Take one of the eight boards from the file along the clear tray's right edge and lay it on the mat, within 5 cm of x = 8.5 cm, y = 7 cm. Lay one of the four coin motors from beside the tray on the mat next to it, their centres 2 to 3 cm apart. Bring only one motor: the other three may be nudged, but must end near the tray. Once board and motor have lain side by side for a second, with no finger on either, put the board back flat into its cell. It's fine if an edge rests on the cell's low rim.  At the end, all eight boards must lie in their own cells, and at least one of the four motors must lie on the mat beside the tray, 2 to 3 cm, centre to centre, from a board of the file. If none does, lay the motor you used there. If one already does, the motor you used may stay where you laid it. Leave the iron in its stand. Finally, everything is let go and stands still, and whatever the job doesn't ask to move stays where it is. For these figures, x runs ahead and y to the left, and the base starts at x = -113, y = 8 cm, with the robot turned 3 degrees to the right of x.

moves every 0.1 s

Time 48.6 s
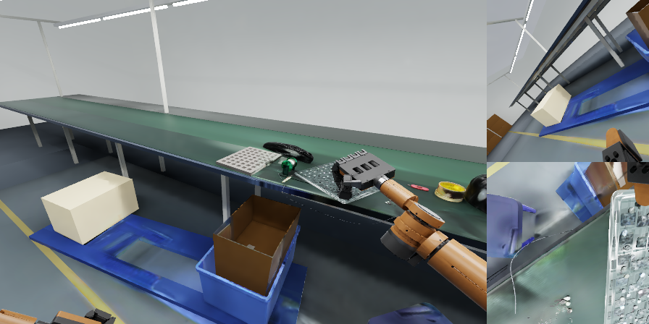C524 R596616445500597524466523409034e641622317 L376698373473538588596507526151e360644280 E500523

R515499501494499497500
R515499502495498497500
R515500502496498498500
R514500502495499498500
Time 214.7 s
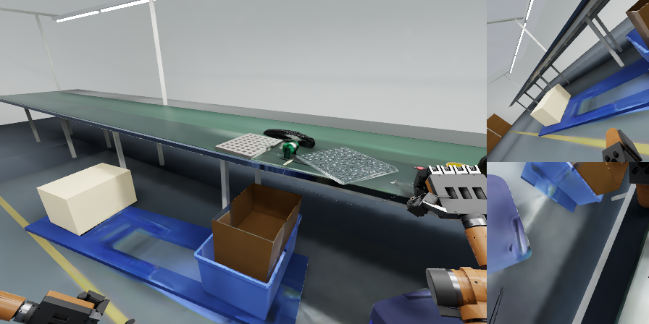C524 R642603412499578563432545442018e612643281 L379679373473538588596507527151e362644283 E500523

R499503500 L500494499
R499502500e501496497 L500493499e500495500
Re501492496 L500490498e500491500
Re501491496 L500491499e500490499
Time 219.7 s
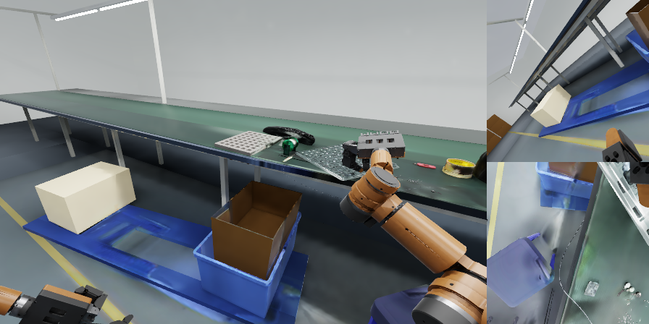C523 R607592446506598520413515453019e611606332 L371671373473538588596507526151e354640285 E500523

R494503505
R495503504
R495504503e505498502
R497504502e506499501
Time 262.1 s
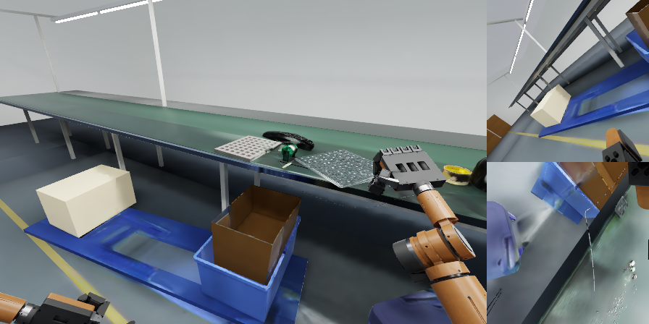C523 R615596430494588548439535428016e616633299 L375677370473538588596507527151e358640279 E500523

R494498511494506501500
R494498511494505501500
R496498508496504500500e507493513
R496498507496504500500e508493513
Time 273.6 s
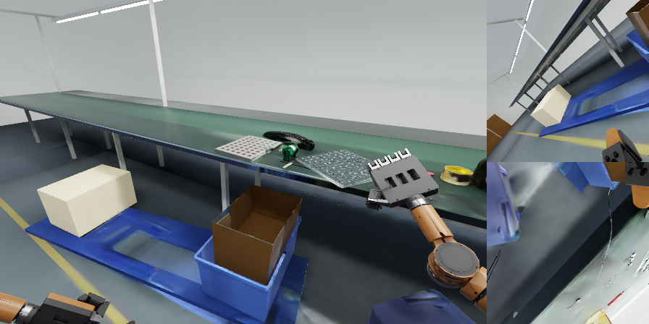C523 R615600424527579556456561435035e655626297 L375677370473538588596507527151e358640280 E500523

hold
hold
R500497499504500497500
R499494499509500494500
R500493500510500493500
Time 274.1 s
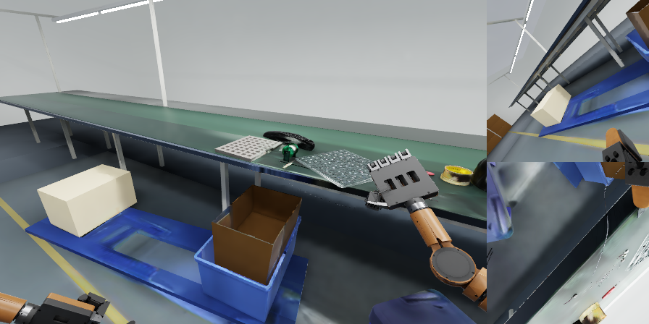C523 R615598424531572562459569440035e658625297 L375677370473538588596507527151e358640280 E500523

R501493500509500493500
R502495501505500496500
R502497503
R502498503
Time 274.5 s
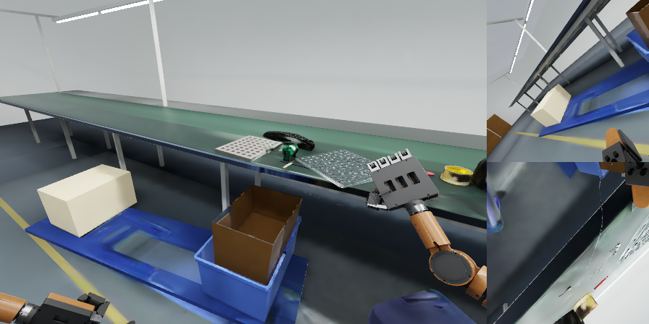C523 R616596425534567567463574445035e661622298 L375677370473538588596507527151e358640280 E500523

R501499502
R501498502
hold
hold
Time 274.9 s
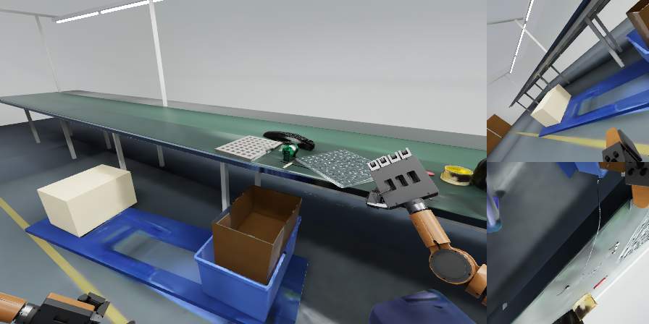C523 R616595425534566567463574445035e661622299 L375677370473538588596507527151e358640280 E500523

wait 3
R499501498496500502500
R499503496494500504500
R498502496496500504500
R499502498497500502500
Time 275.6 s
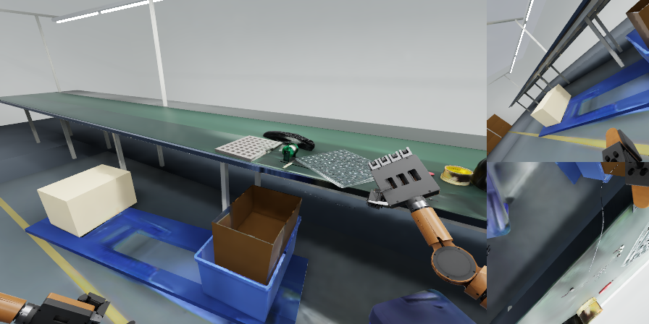C523 R616596424531572562460569440035e658624297 L375677370473538588596507527151e358640280 E500523

R499503499496500502500
R499503499496500503500
R498503498497500503500
R499503498498500502500
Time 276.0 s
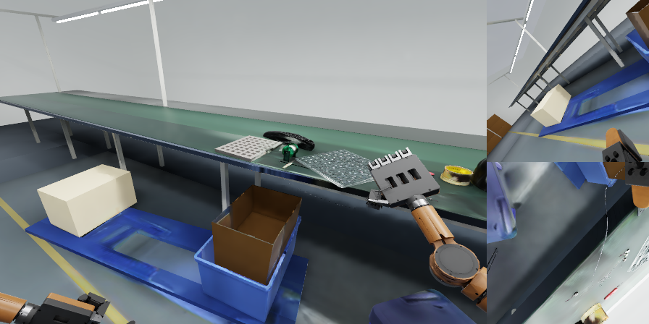C523 R615598424529576558457564437035e656626297 L375677370473538588596507527151e358640280 E500523

R499502499498500502500
hold
R499501500499499501500
R500502500498500501500
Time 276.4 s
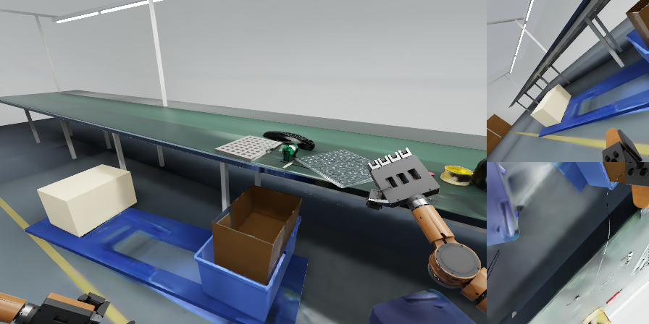C523 R615599424528578556456562435035e655627296 L375677370473538588596507527151e358640280 E500523

R501502501497500502500
R499502501497500502500
R500501500498500501500
R499501500498499502500
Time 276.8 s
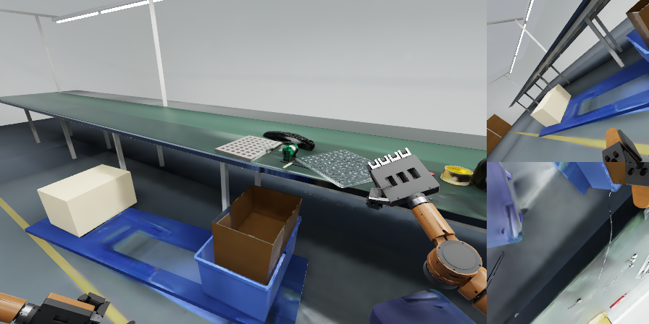C523 R615600424525581553455558432035e653628296 L375677370473538588596507527151e358640280 E500523

R501502500498500502500
R500502500498500502500
R500501501498500501500
R500501501
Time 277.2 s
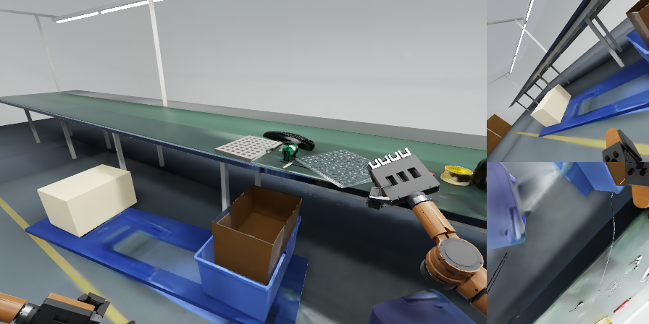C523 R615601424524583551454556431035e652628296 L375677370473538588596507527151e358640280 E500523

R500501500
hold
hold
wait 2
R500500500501500500495
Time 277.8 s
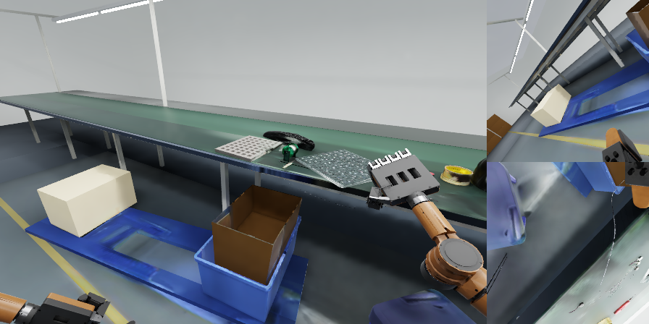C523 R615601424524583551454556431033e652628296 L375677370473538588596507527151e358640280 E500523

R500500500502500499495
R500501500
hold
hold
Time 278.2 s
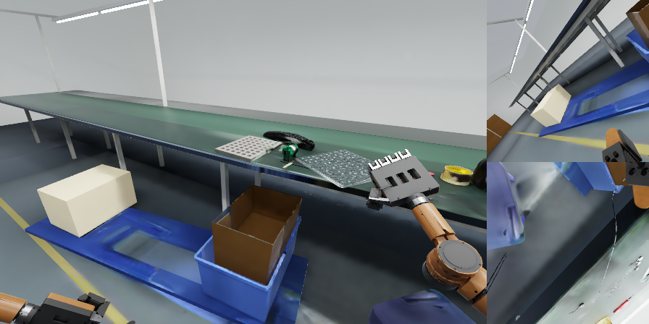C523 R615601424524582552454557431030e652628296 L375677370473538588596507527151e358640280 E500523

hold
hold
hold
hold
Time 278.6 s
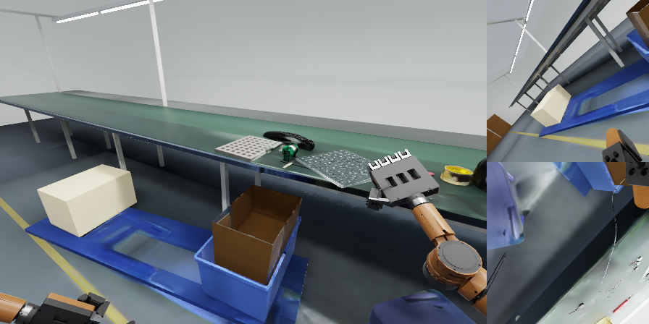C523 R615601424524582552454557432030e652628296 L375677370473538588596507527151e358640280 E500523

hold
R500501500503500498500
R500502500506500496500
R501502500504500497500
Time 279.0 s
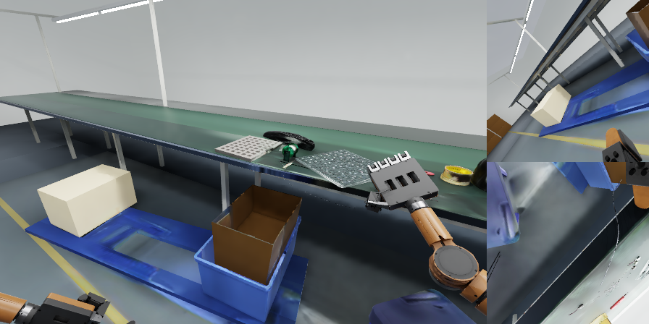C523 R615602424526578556456562435030e655627296 L375677370473538588596507527151e358640280 E500523

R501500499503500497500
R500499499504500497500
R500500500504500497495
R500500500505501496495
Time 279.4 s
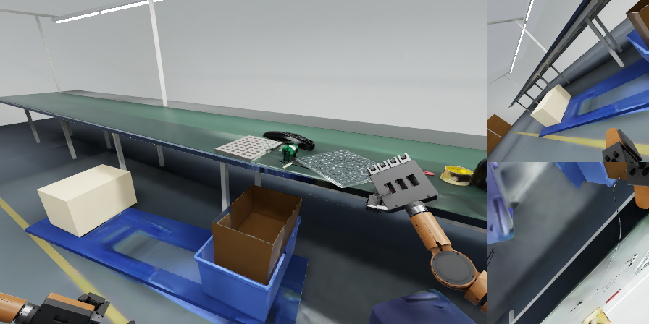C523 R615601424530574561459567439024e658625296 L375677370473538588596507527151e358640280 E500523

R499499499506500496500
R499499499506500495500
R500500499506500495500
R499500499507500496500
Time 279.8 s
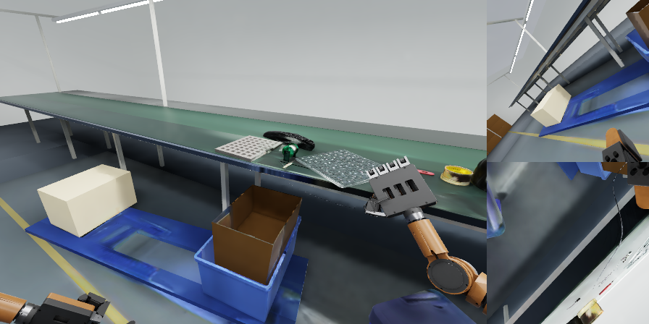C523 R615601423534565568463576446024e660624296 L375677370473538588596507527151e358640280 E500523

R500500500504500497500
hold
hold
hold
hold
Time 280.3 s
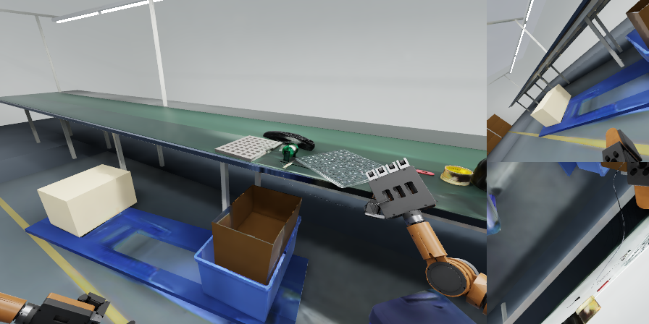C523 R615601423535563569465577447024e661623297 L375677370473538588596507527151e358640280 E500523

R500499499500500500496
hold
hold
hold
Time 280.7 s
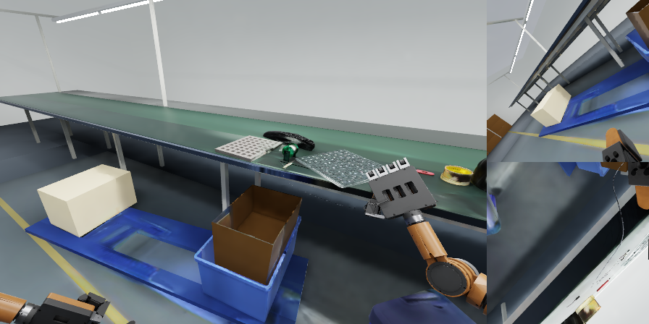C523 R615601423535563569465577447020e661623297 L375677370473538588596507527151e358640280 E500523

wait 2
R500499501496500502500
R501498501492500505500
R501496500492500506500
R500496501493500506500
